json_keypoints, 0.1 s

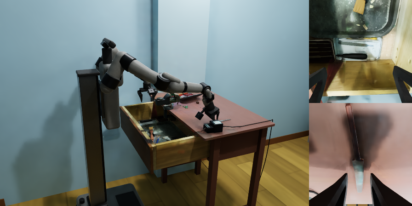R 599 -285 23, 43 0 -90, -1 100 -1, 31. L 309 179 43, 2 0 -100, -100 2 -2, 89. Camera -359 -1634 722, 35 87 -34, 93 -37 0
{"right": {"points": [547.8, -284.7, 131.2, 599.2, -310.3, 22.8, 598.7, -259.4, 22.5]}, "left": {"points": [306.6, 178.6, 162.8, 254.7, 180.0, 41.6, 363.6, 178.0, 43.9]}}

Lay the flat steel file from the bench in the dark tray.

{"right": {"points": [548.1, -285.1, 124.3, 600.9, -310.6, 16.5, 600.3, -259.2, 16.3]}}
